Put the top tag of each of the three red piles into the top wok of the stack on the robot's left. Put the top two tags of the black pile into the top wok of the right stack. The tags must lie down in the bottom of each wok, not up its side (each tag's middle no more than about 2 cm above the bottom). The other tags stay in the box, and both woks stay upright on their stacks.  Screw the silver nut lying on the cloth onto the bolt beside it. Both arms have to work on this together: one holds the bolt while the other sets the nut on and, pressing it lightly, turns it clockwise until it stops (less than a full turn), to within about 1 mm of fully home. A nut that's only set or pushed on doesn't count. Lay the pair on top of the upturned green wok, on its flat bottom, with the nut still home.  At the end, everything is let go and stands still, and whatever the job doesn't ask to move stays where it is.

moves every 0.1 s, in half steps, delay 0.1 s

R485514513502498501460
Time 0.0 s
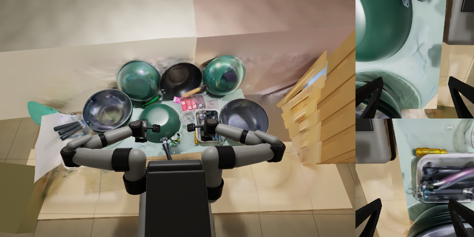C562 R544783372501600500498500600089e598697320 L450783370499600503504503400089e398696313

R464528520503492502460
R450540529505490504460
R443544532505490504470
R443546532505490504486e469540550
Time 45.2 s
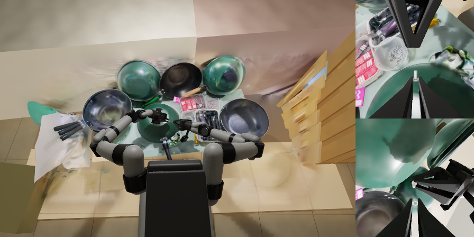C562 R496789396421542544441430460007e591724330 L489795400578562493468531410008e412728333

R490510503
R490510503503496500500
R491508498e498520496
R497506498e501518493
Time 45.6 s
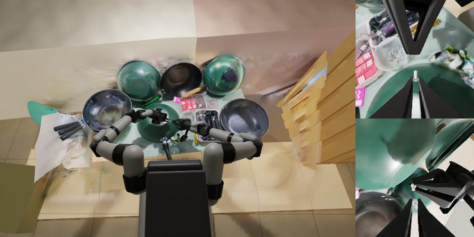C562 R495790398420541543441432456007e590725331 L489795400578562493468531410008e412728333

R498508493
R496508492
R498506496
R499506494
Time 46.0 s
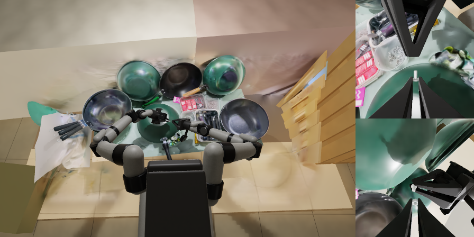C562 R494790398420541543442431457007e590727330 L489795400578562493468531410008e412728333

R500504497
hold
hold
hold
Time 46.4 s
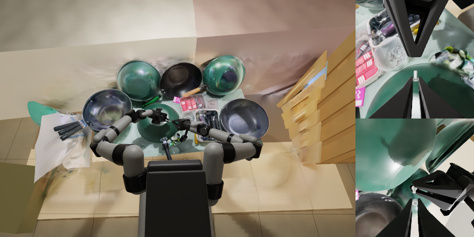C562 R494791397420541543442431457007e590727330 L489795400578562494468531410008e412728333

L502498497
L505494496
L508494493
L506498495
L505500494
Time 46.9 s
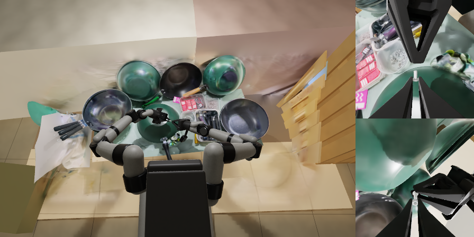C562 R494791397420541543442431457007e590727330 L491793400579561494468533411008e411727333

L506502492
L501506496
L497506498
L497506498
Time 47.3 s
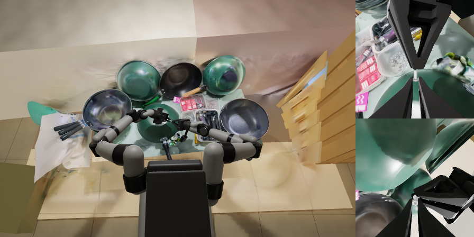C562 R494791397420541543442431457007e590727330 L492792399579561494468532411008e411727333

L498506499
L498506499
L498506499
L500506497
L498504499
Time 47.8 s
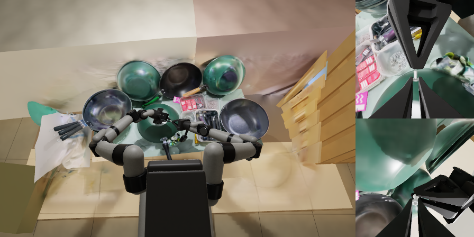C562 R494791397420541543442431457007e590727330 L492793399579561494468531411008e411727333

hold
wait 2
L502500497
L505500494
L508498493
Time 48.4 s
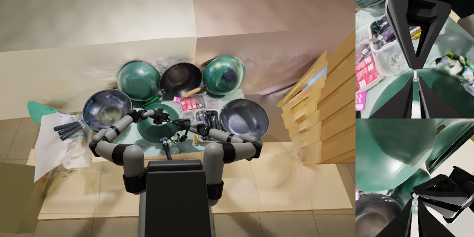C562 R494791397420541543442431457007e590727330 L492793398578562493468531410008e411726332

L502498497
hold
hold
hold
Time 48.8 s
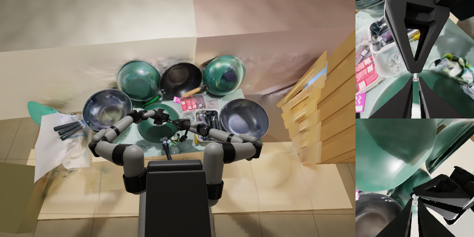C562 R494791397420541543442431457007e590727330 L492793398578562494468531410008e411726332

hold
R500502500
R496504502
R492506504
R489504504
R491504505
R494504505
R495502504477512513500 L506498499
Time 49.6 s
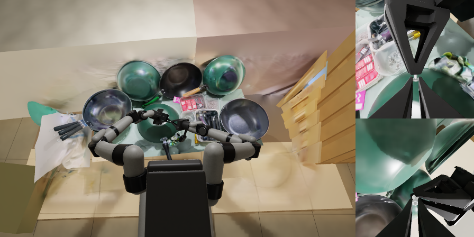C562 R493792398419541543442431457007e589729330 L491793398578562494469530410008e411726332

R498502503456524524500e503524487 L506498499
R499504502446528527500e505526484 L507498498
R503504500446528527500 L507498498
R503502500448528528500 L508496496
